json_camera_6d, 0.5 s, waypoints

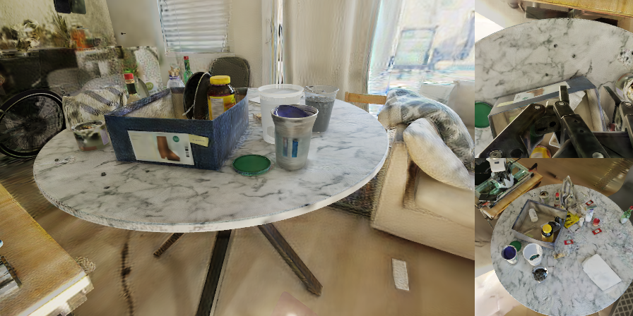R -267 -243 403, -7 91 40, -86 -26 45, 40. Camera 280, -5 -89 -46
{"arm": {"position": [-0.267, -0.243, 0.403], "rotation": [-0.513, 0.313, -0.799, -0.855, -0.264, 0.446], "gripper": 0.040}}

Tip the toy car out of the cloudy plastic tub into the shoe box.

{"arm": {"position": [-0.189, -0.243, 0.431], "rotation": [-0.529, 0.412, -0.742, -0.849, -0.267, 0.456], "gripper": 0.040}}
